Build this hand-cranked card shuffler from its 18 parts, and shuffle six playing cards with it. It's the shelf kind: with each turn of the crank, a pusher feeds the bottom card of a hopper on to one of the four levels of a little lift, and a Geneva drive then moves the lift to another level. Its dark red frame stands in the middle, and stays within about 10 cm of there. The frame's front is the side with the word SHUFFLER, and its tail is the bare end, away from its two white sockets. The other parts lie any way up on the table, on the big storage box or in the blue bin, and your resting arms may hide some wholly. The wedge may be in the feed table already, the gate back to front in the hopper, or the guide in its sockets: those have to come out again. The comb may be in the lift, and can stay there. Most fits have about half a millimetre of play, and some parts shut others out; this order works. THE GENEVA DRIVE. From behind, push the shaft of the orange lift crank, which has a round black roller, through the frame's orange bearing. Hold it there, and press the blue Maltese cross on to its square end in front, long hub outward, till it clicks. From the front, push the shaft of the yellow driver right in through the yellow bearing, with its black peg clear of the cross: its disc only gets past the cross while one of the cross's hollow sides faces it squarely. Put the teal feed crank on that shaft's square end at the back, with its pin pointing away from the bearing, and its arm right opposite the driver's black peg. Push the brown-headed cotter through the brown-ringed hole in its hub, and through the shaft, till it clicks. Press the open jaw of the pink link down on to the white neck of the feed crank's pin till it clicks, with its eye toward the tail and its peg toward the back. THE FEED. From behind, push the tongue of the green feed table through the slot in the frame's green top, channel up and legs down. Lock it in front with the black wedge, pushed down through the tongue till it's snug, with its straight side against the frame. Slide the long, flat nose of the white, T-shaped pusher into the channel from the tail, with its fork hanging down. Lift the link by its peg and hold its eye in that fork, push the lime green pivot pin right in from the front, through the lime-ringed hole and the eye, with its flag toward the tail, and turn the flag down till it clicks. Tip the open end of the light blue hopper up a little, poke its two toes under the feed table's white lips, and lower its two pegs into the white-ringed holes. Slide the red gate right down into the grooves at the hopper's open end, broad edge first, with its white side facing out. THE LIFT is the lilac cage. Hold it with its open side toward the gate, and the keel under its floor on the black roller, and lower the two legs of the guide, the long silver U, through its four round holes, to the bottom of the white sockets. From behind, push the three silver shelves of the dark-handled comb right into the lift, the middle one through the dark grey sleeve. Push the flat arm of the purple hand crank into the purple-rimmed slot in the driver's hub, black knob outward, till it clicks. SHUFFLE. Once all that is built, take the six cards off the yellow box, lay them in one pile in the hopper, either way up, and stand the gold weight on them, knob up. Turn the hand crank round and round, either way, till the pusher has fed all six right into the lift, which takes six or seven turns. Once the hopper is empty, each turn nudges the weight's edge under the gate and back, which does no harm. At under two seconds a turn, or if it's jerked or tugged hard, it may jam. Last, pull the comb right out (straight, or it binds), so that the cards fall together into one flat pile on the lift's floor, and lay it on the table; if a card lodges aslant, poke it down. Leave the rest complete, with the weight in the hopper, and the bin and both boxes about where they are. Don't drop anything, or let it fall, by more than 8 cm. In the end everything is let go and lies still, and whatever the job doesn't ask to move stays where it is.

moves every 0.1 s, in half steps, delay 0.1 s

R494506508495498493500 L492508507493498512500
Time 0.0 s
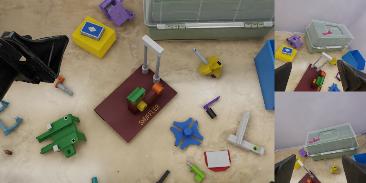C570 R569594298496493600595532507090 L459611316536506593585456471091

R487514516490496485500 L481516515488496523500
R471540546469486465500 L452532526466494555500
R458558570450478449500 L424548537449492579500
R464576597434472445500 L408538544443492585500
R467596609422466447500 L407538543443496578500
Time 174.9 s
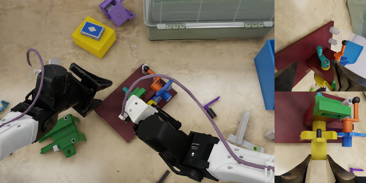C570 R512694302466565568564464568028 L476696323546566559545425549070

L503488506
L503492504
hold
hold
hold
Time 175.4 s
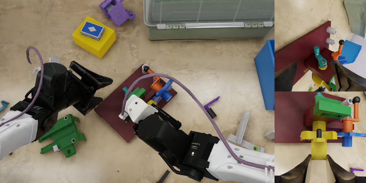C570 R512694302466565567564464568028 L476695324547565560545424547070

hold
R505508496499500497490 L508504502503498499500
R510514494496500495490 L514508503
R518528487491500491490 L528518508
R527544483488498484490 L538528514504494497500
R526542482488500484521 L548544508501494498500
R526540485490500485520 L548552503498494499500
R520530488492500489519 L538538500500494500470
R520526492496502491500 L526528498501494498470
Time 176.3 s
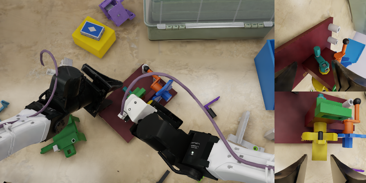C570 R511694302464566566564465569046 L484700323548565559546424546066

R516520495498502495500 L516516500501492498479
R513510498499502497500 L509516500501492498500
R507512504 L504520497499494502500
R503512506500502496500 L502524496497494501500
R504516509 L500524496497494501500
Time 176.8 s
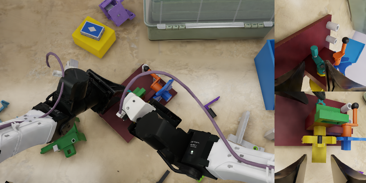C570 R510691303463564567564465569047 L487700323548564560545423545040

R510528507498504492500 L500524496497496501500
R514538508494504490500 L498524495
R514544508492504489500 L498524495496496503500
R514546508492504489500 L498524492496496503500
R517544507492506489500 L498516495
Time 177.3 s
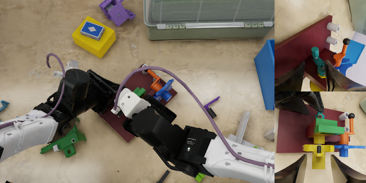C570 R506688305460562568564465569047 L487701323548564560545423546040

R520546504495506488500 L497508496
R524546502495506488500 L499500502
R526546498493506487500
R528546499493506487500
R528546499493506487500
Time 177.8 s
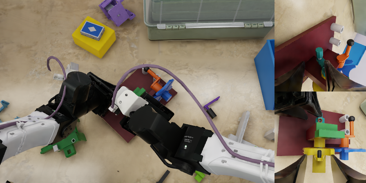C570 R505688306460562568564465569047 L487703323546565561545424547040

R527544496492504489500
R526540494492504489500
R526540494492504489500
R526538494492502489500
R526538494492502489500
R526538494492504489500 L502500496
R526538494492502489500 L506502494
R526538494492502489500 L507502490498502499500
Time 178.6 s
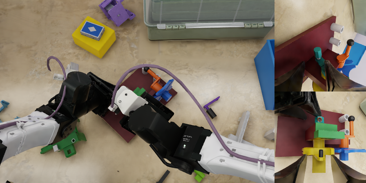C570 R505689306461562569564465568048 L487703323546565561545424547040

R526538494494504490500 L508500489496504498500
R526538494492502489500 L508502489496504498500
R526538494492502489500 L507502488496504498500
R526538494492502489500 L506502489
R524538493494502490500 L501502494
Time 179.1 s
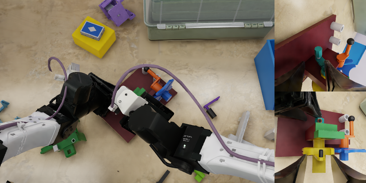C570 R505689306461562569564465568048 L488703322547565560544424547040

R526538494494504490500 L499502497498502499500
R526538494492502489500 L489500503500502500500
R526538494492502489500 L480498512499500502500
R526538494492504489500 L464490508498502504500
R524538493492502489500 L453482502496504503500
R526538494494502490500 L458480498496506503500
R526538494492502489500 L461462497500506500500
